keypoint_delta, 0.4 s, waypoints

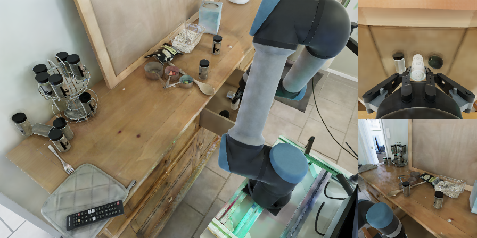R 299 919 871, -22 96 15, -54 0 -84, 38. Camera 1054, 0 78 62, 100 0 0

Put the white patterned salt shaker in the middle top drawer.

R500504500480500468521500532
